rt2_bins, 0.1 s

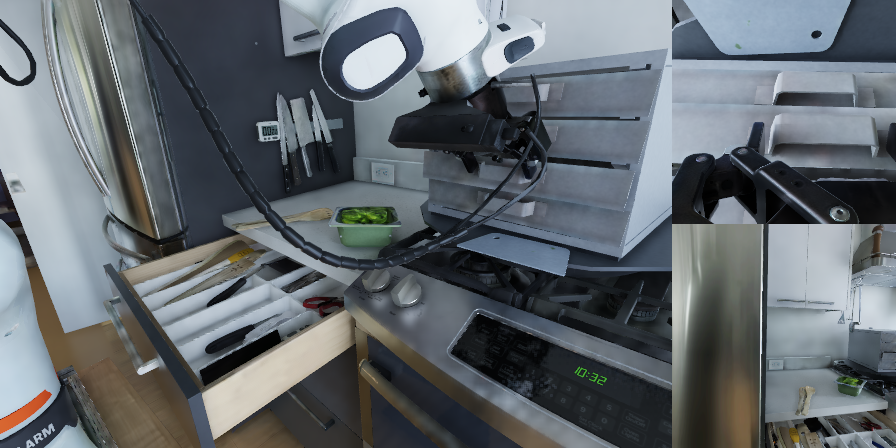R 608 -310 218, 60 -12 -79, 16 99 -2, 88. Camera 60 -500 339, 66 67 -33, 69 -72 -7

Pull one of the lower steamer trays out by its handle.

0 128 128 128 128 129 128 0
